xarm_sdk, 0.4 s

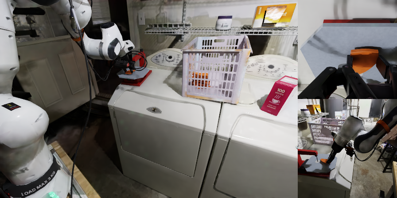R 644 282 100, 46 21 -86, -40 92 1, 45. Camera 44 -455 449, 62 58 -52, 67 -75 -4
arm.set_servo_cartesian([644.2, 281.8, 100.2, 179.1, 30.3, -156.8])
arm.set_gripper_position(434)

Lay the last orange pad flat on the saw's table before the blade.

arm.set_servo_cartesian([654.8, 284.7, 96.6, 179.9, 31.4, -157.2])
arm.set_gripper_position(62)
